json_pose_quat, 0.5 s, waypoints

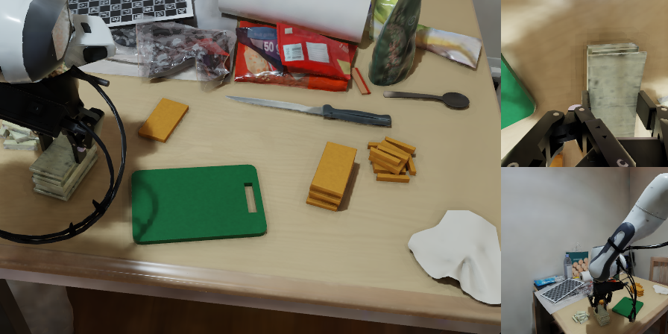R 622 64 55, 1 0 -100, 27 96 0, 49. Camera 22 -199 743, 66 -1 -75, 7 -99 8
{"arm": {"position": [0.622, 0.064, 0.055], "rotation": [0.004, 0.136, 0.991, 0.000], "gripper": 0.049}}

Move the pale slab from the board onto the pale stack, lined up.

{"arm": {"position": [0.618, 0.065, 0.057], "rotation": [-0.001, 0.135, 0.991, 0.000], "gripper": 0.037}}
